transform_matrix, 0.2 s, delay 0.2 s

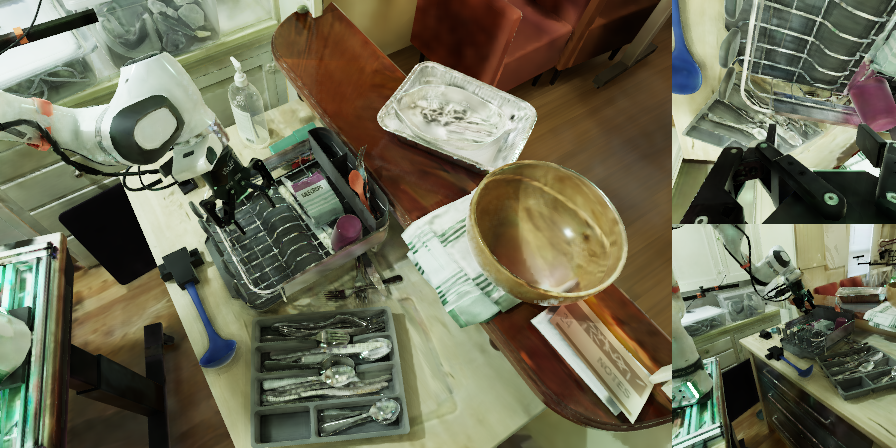R 600 57 229, 30 -38 -87, 84 54 6, 74. Camera 636 -406 960, 13 49 -86, 97 -25 1
matrix: -0.454 0.837 0.305 0.600 0.748 0.544 -0.381 0.057 -0.484 0.055 -0.873 0.229; gripper: 0.074

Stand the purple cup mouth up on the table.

matrix: -0.477 0.754 0.452 0.682 0.614 0.654 -0.442 0.077 -0.628 0.067 -0.775 0.192
